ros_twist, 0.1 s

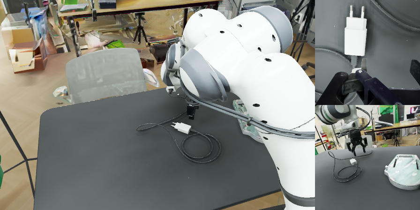R 608 37 66, -3 -4 -100, 83 -56 0, 70. Camera -161 362 822, 74 -15 -66, -20 -98 0

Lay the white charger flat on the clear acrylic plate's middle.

twist: {linear: {x: -0.022, y: 0.067, z: -0.005}, angular: {x: 0.00, y: -0.02, z: -0.09}}
gripper: {position: 0.071}
